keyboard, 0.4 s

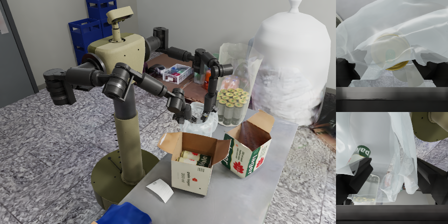R 104 828 1096, 17 87 47, -95 1 32, 62. L 240 844 1142, 0 99 10, -59 9 -80, 63. Camera 982, 0 56 83, 100 0 0

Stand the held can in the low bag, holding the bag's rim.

R> a2 r39 z2 L> d1 r30 s1
